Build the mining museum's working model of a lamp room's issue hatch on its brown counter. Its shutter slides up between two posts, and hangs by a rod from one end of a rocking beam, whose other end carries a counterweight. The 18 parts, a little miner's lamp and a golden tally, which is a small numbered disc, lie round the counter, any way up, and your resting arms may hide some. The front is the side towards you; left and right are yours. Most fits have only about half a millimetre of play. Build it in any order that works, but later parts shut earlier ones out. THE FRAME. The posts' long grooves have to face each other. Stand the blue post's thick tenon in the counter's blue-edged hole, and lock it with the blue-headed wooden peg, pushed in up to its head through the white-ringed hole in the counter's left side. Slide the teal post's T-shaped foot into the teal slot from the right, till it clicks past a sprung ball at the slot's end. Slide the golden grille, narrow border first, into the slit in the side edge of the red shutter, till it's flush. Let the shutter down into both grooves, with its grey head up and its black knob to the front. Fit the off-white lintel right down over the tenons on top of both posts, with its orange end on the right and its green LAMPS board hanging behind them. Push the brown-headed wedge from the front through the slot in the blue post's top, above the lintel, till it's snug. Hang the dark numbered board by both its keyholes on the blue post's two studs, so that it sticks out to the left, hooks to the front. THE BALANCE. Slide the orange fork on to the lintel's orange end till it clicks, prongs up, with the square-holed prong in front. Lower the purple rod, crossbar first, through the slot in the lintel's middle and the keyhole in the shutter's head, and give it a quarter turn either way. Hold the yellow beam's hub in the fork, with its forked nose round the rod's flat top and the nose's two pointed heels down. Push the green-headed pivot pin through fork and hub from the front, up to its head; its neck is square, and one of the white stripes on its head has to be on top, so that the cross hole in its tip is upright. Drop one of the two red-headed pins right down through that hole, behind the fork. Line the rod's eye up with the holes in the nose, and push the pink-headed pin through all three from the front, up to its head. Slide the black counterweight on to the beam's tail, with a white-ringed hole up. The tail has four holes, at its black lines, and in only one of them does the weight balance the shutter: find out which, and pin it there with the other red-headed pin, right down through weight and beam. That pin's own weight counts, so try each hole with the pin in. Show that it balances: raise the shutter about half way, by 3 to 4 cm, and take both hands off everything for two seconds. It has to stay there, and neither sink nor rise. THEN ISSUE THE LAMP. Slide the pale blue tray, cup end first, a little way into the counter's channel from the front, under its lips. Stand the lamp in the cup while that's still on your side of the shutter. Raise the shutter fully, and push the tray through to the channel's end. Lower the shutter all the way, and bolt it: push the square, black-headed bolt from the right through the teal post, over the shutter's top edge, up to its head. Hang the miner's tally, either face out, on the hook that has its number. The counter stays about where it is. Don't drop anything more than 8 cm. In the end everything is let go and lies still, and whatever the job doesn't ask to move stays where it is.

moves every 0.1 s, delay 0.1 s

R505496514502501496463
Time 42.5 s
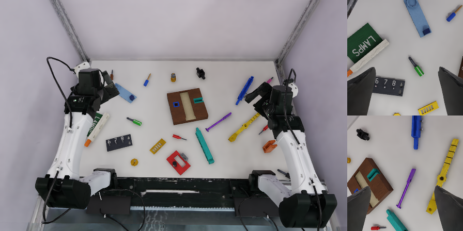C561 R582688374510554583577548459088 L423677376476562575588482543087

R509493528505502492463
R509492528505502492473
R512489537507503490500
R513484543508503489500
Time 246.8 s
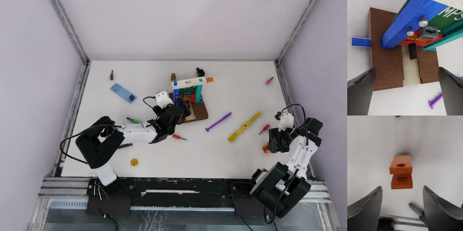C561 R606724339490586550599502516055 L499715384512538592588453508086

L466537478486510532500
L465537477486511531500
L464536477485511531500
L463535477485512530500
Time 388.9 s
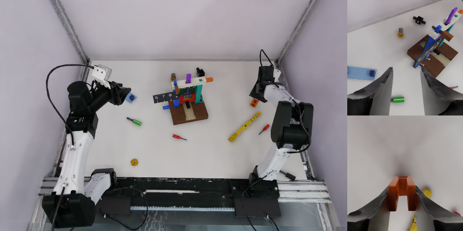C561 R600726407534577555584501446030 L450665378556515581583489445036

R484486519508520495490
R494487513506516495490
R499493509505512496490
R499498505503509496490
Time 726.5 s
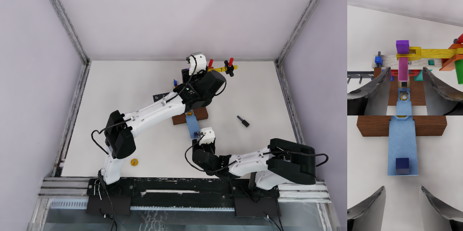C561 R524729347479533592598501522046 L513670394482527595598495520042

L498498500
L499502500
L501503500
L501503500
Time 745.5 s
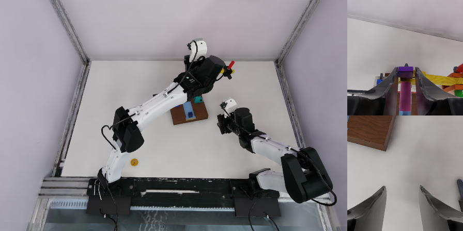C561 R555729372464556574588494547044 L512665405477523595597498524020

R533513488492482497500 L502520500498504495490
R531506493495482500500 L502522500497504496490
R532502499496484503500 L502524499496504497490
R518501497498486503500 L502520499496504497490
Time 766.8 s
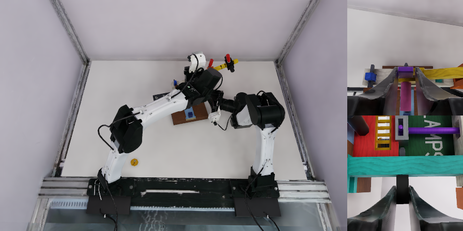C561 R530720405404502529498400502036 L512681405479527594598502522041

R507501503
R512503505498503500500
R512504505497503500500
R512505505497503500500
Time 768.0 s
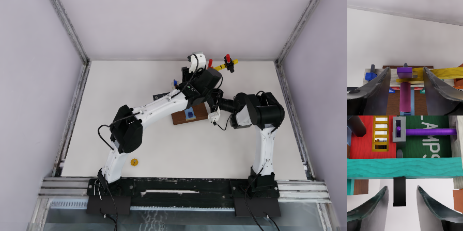C561 R531719406405501530499400501038 L512681405479527594598502522043

R500502499
hold
hold
R507501495499499500500 L498499491498499502500
R515502491498497501500 L495498482496498504500
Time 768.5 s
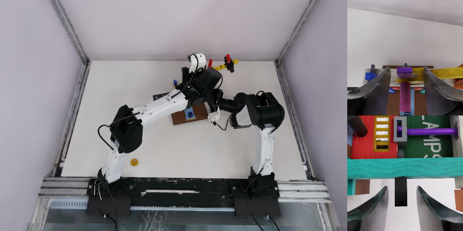C561 R531720406405502530499400502038 L512681405479527594598502522043

R528504490494499501500 L502490471495501504500
R538505491490502502500 L508482464495504503500
R536504493490503502500 L509478464496506501500
R529498494486503503500 L502486465493509503500
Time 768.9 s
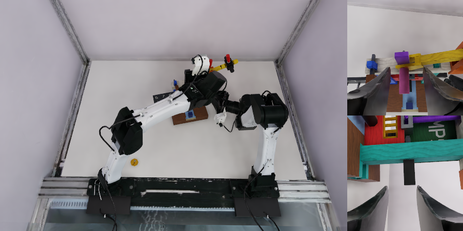C561 R540723404405503532500401511038 L516680398481530593598507517043

R522492495483503504500 L492495467490512505500
R519489494480504506512 L484501466487514507518
R519487495478505506512 L482507463485516509518
R519490494477506507509 L483513461483518511512
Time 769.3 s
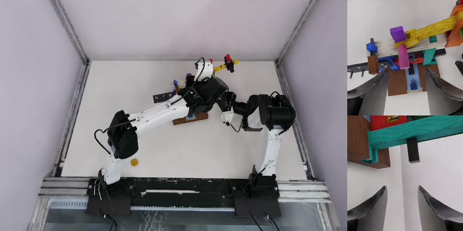C561 R548724403407506536505404528045 L516681389490539592599513505054

R519493493475506508500 L484519460482520512500
R518494491474506508500 L478524462482520514500
R519495490474506509500 L472524464482519514500
R518495488475506509500 L469524466483518514500
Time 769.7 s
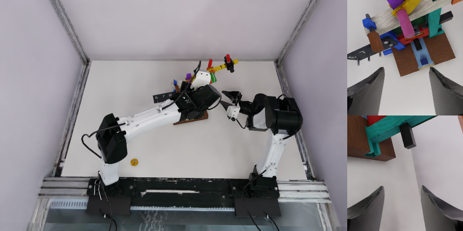C561 R554723401409508541514414549049 L512688379500554584596523485061

R517495487475506509500 L467523468483517514500
R511496488481505507500 L472516477487513511500
R509495488482505507500 L470517480487512511500
R509494488482505507500 L467519480487512511500
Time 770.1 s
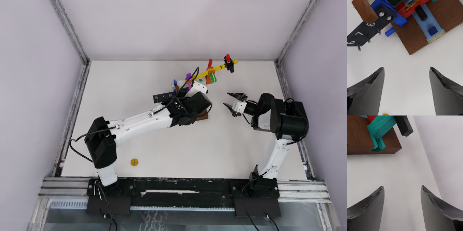C561 R559723399411510545525428565049 L505695370506567574589531465061

R510494490484505506500 L467518481488510510500
R511491491484506506500 L463518481487510510500
R511491491483507507500 L463517480487510509500
R509493491484507506500 L464517481487509509500
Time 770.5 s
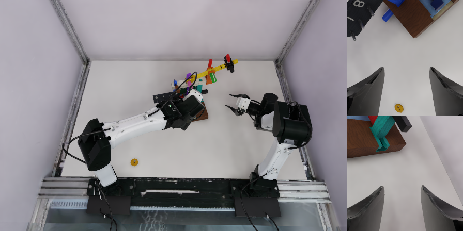C561 R562722396412512547532442575049 L498702364507576565581534452061

R509492491484508507500 L462519479486510509500
R509491491483509507500 L462520478486510509500
R508490491484508506500 L462520477486510509500
R508486492485509506500 L461520475485510509500
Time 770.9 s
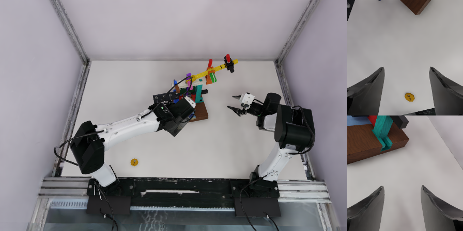C561 R564720394415514550541458581049 L489709359505584554573534440061

R508483493486509506500 L461520474485510508500
R508483494487509506500 L461520474485510507500
R506480494487510506500 L460521471484510507500
R504478494487510506500 L461520470483510506500
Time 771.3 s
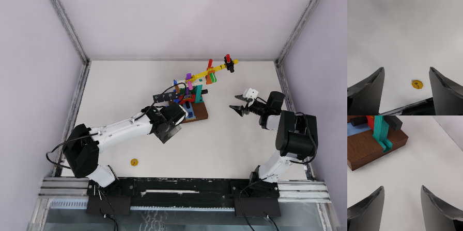C561 R566716392418517555550474582049 L478716352503592540563529428061

R503475495488510505500 L463520469483510506500
R501469495488511506500 L462520466482510505500
R500465496488512506500 L463520464482510504500
R499461498489512506500 L463520463482509503500
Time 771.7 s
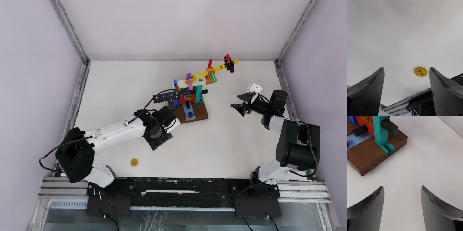C561 R566710389422519560558486580049 L470721345501596528556522420061

R498453498490514506500 L465519463482508503500
R495450497491514506500 L466518462483507502500
R494450495491515507500 L468517463483507502500
R494449492492515507500 L471515467486505501500
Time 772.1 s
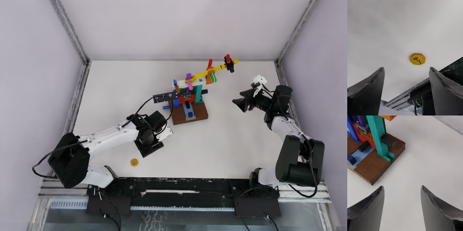C561 R565698388429521567568498573049 L461727336500599514550511414061

R495451489493515508500 L476511472488503501500
R495452487494514507500 L479510474489502501500
R495452486497512507500 L484506480491501501500
R495454487500510506500 L487504484493501501500
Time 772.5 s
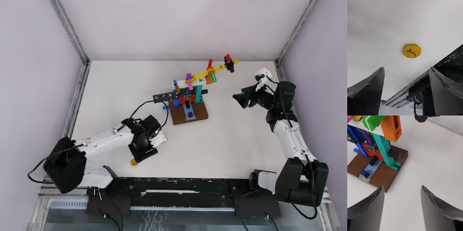C561 R563683384437521574577510563049 L455731330501600505547504412061

R496459487502508505500 L490502488495500501500
R497464489503507503500 L491501489495500501500
R497469493503505502500 L491501489495499501500
R498471495504504501500 L491501489496499501500
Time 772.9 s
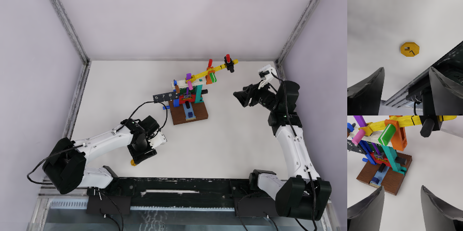C561 R561676380440520577580514558049 L455731330501600504546503411061

R498473495505503501500 L492501490496499502500
R498474495506502500500 L494501493497500501500
R498473495508502500500 L498500496
R498472496509501500500 L499501499
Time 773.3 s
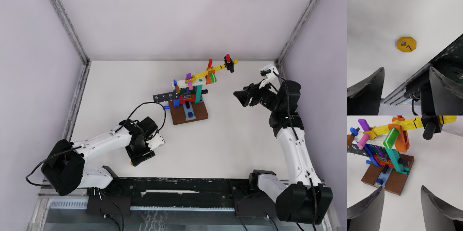C561 R561673378441519579581517556049 L453731327500600500547500412061

R498473496509501500500
R498473496508501499500
R498475497508501499500
R498477499508501499500
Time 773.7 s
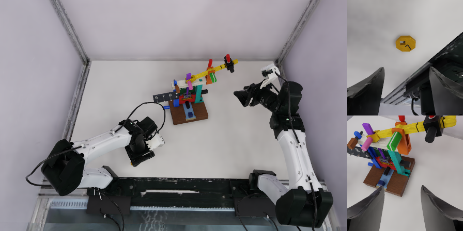C561 R560670377442518579581517556049 L453731327500600500547500411061

R499479500507501499500
R499481500507501499500
R499481500507500498500
R499481500507500498500
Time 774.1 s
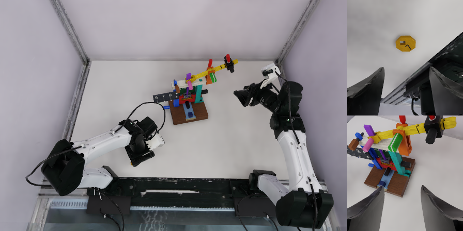C561 R560670377442517580581517556049 L453731327500600500547500411061

R499482500507500498500
R500487500506500499500
R500494501504500499500
R501498502
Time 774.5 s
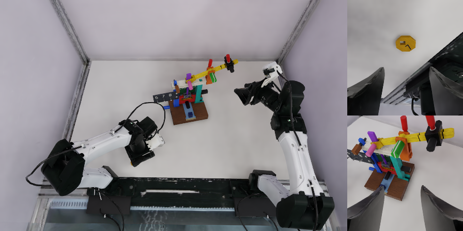C561 R560665376442514580581514556049 L453731327500600500547500412061

R501500502
R501501502
R501502502
R501503501
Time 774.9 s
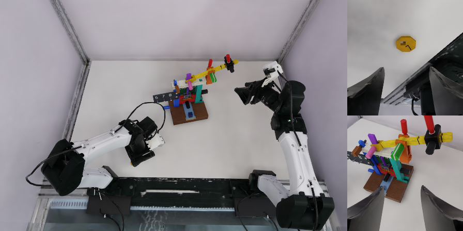C561 R560664376442512581582512557049 L453731327500600500547500412061

R500503501
R500504501
R499504500
R500504500
R500504500
R500504500
R500504500
R500503500
R500503500
R500503500
R500503500
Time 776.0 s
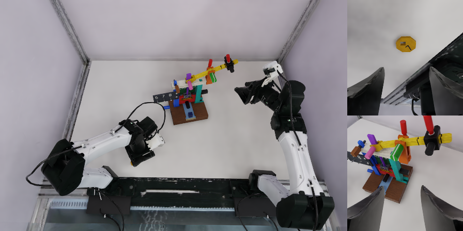C561 R560664377442512581582511557049 L453731327500600500547500412061

R500502500
R500502500 L500508500
L500515500
L500520500
L501514502
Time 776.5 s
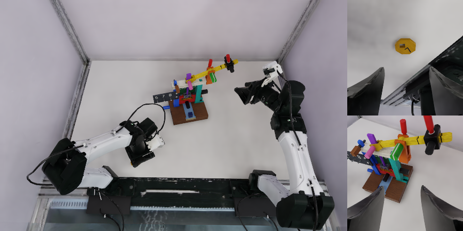C561 R560665377442513581582512557049 L452734326499600499547499412061

L503511504
L504508505
L503510504
L502510503
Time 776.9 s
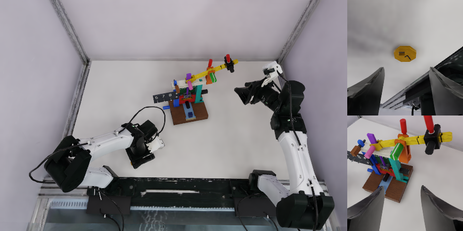C561 R560665377442513581582512557049 L452738327499600499547499412061

L502510503
L502509503
L502508503
L502505502
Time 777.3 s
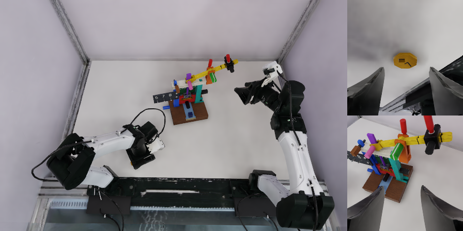C561 R560665377442513581582512557049 L452741327499600499547499412061

L502502502
L502500502
L502500501
hold
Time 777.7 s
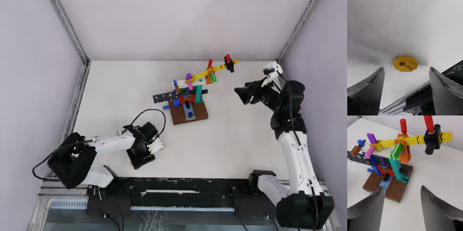C561 R560665377442513581582512557049 L452742327500600499547500412061

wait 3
L500501500
L499502500
L499503500
L500504500
L500504500
L500504500
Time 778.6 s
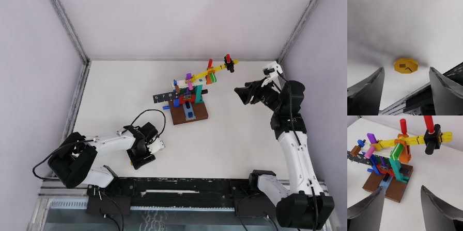C561 R560665377442513581582512557049 L452743327500600500547500412061

L500504500
L501504500
L501504500
L501504500
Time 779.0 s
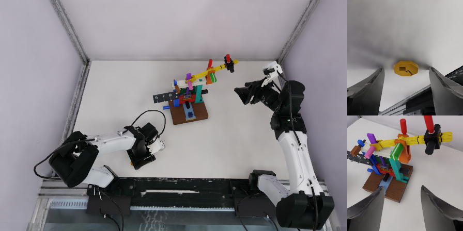C561 R560665377442513581582512557049 L452744327500600500547500412061

L500500500
L500500500
L500499500
L500498500
L501497501
L501496501
L501496502
L501495502
L502495502
L502494501
L502494502
L501494502501500499460
L501494502501500499460
L502494502501500499460
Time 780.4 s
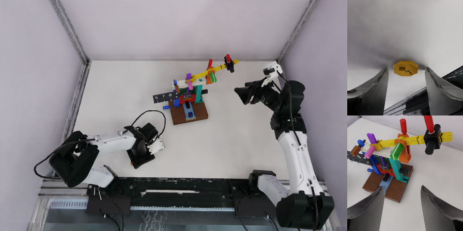C561 R560665377442513581582512557049 L452744327500600499547500412041

L503495502501500499468
L503495503501500499468
L503496503501500499468
L502498502
